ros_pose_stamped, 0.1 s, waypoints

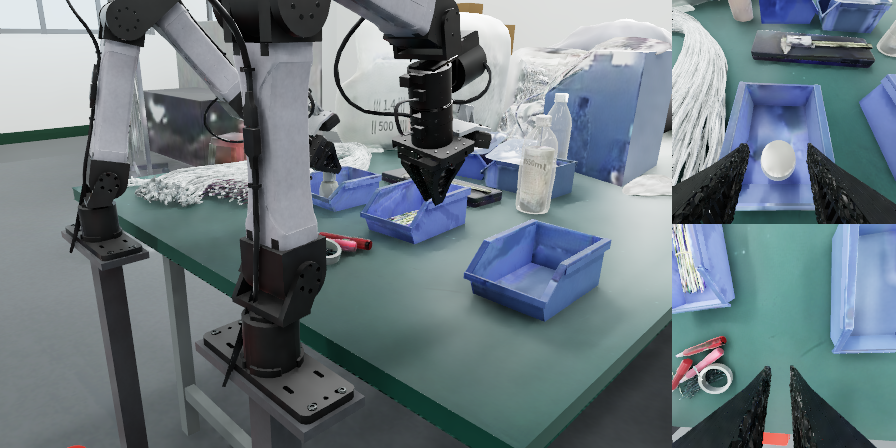R 330 -215 136, 26 10 -96, -8 -99 -12, 20. L 471 182 87, 80 -4 -60, -3 -100 3, 57. Camera -289 -683 357, 63 70 -33, 74 -67 0
right_pose: {position: {x: 0.3300, y: -0.2153, z: 0.1360}, orientation: {x: -0.989, y: 0.046, z: -0.128, w: 0.054}}
right_gripper: {position: 0.0201}
left_pose: {position: {x: 0.4714, y: 0.1822, z: 0.0869}, orientation: {x: 0.893, y: -0.009, z: 0.449, w: 0.019}}
left_gripper: {position: 0.0566}

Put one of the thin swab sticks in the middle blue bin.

right_pose: {position: {x: 0.3182, y: -0.1974, z: 0.1313}, orientation: {x: -0.993, y: -0.018, z: -0.113, w: 0.037}}
right_gripper: {position: 0.0160}
left_pose: {position: {x: 0.4671, y: 0.1941, z: 0.1281}, orientation: {x: 0.893, y: -0.013, z: 0.449, w: 0.015}}
left_gripper: {position: 0.0575}
